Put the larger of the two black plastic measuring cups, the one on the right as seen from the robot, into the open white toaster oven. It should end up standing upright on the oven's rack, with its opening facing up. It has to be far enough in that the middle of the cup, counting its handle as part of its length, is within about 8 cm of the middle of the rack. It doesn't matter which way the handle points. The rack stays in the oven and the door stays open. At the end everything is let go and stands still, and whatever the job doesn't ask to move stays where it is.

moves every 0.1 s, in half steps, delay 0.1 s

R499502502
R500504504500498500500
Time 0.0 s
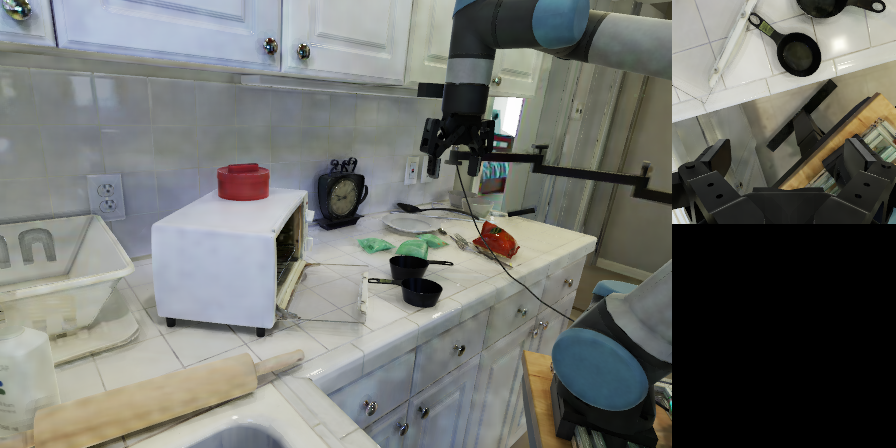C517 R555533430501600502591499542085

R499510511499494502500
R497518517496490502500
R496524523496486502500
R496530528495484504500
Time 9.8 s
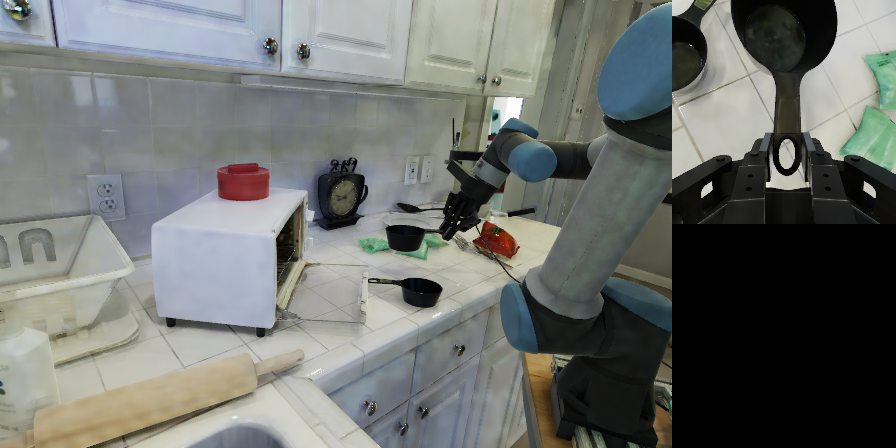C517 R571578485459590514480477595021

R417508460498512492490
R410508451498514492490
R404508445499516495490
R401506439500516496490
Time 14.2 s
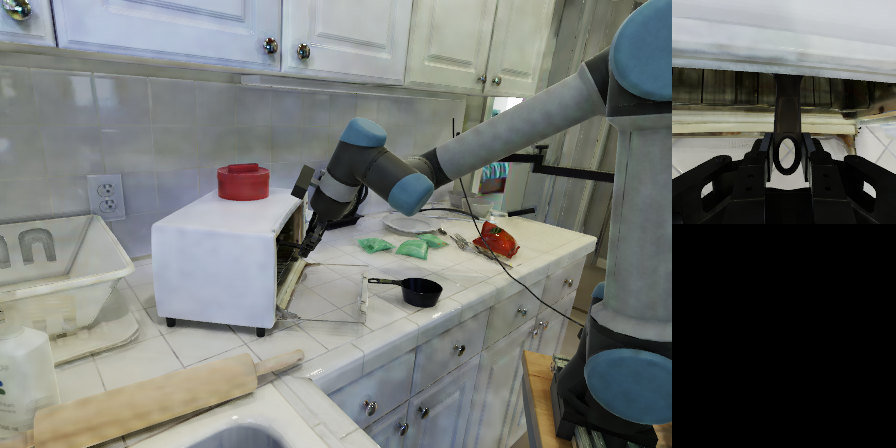C517 R486580451464589528510474596021

R501510498
R500508500
R500510500
R498510499
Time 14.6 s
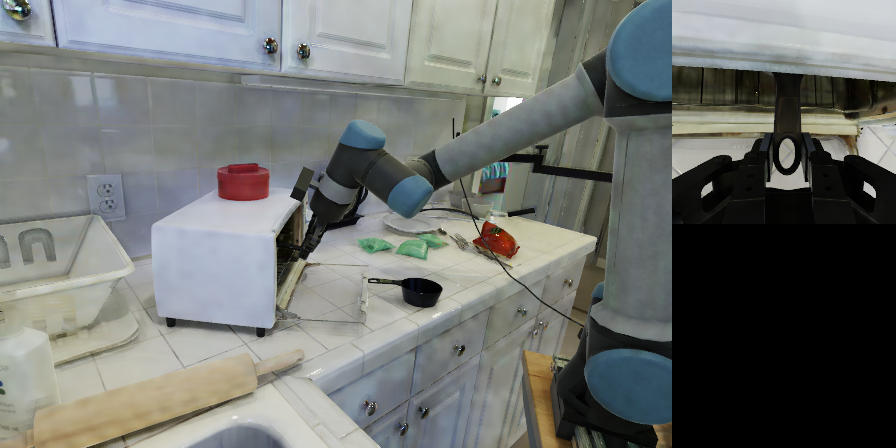C517 R486581451464589528510474596021

R501508498
R501506498
R501506498
R501506498500500500540
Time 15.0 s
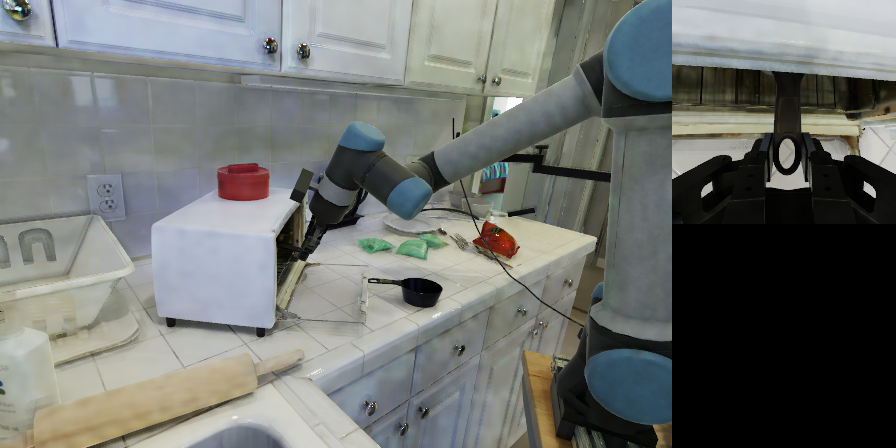C517 R486582451464589528510474596021

R501508498500500500540
R503506499498500499540
R500504500498500499540
R500502500498500499540
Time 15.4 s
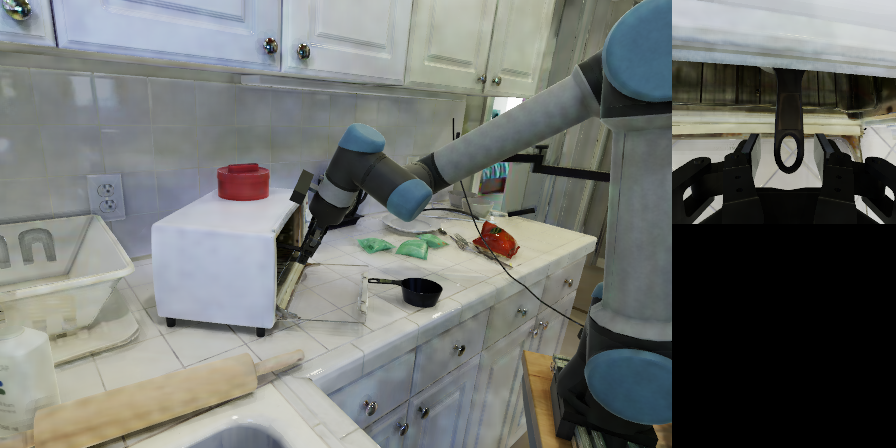C517 R486583451464589528510474596047

R500500500500500500532
R500500500500500500521
R500500500500500500509
hold
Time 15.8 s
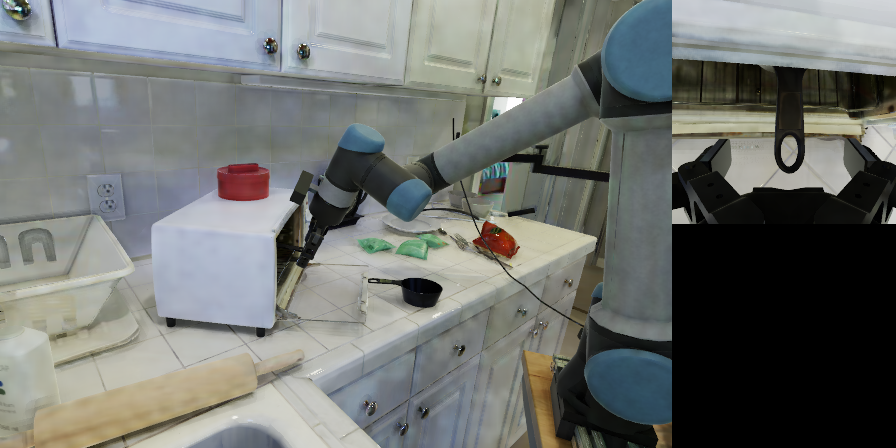C517 R486583451464589528510474596085

hold
R516488500
R557458500
R608428497
R640416488
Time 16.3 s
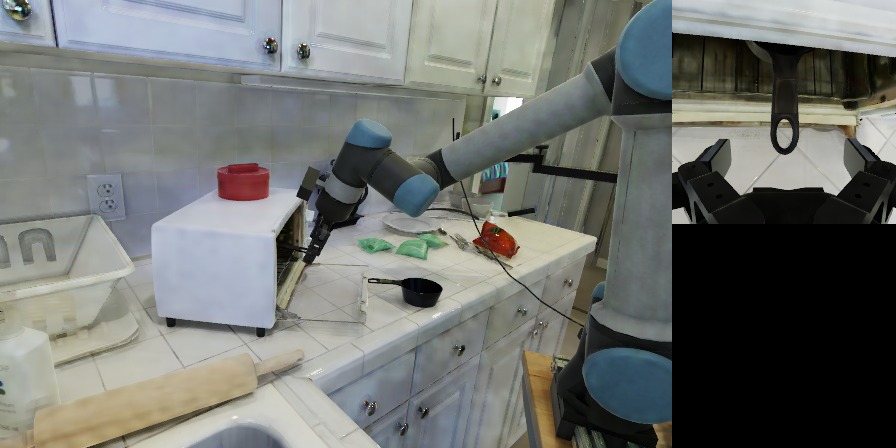C517 R492579451464589527510474596085

R637430482
R598456482
R547482490
R514496496
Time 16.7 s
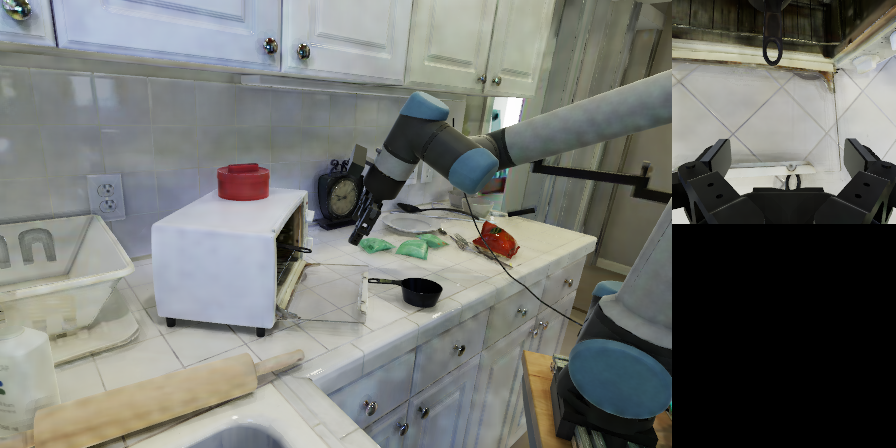C517 R513568449464589528510474596085

hold
hold
hold
hold
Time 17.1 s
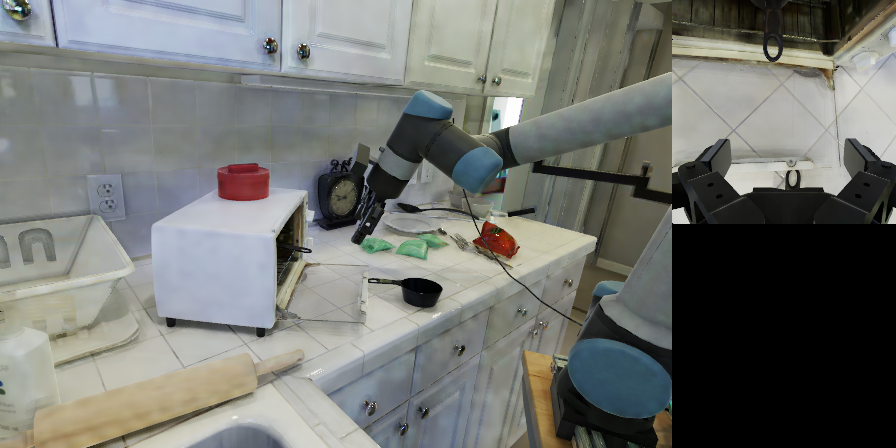C517 R513567449464589528510474596085

hold
hold
hold
hold
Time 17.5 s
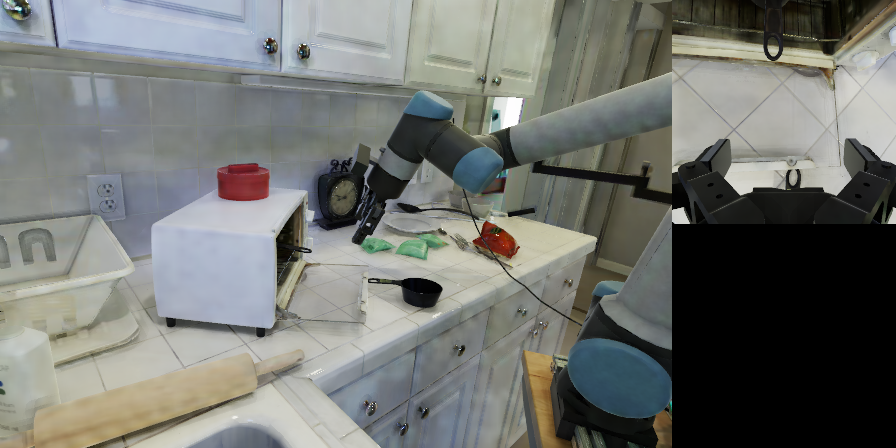C517 R514567448464589528510474596085

hold
hold
hold
hold
